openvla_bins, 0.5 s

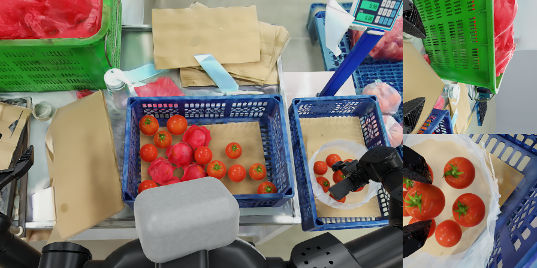R 527 166 1341, 0 22 98, -59 -79 18, 60. L -493 11 953, 33 -74 59, 94 31 -13, 92. Camera 1397, 1 -38 -92

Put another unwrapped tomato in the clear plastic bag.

129 135 149 128 128 128 157 128 128 128 128 128 128 255
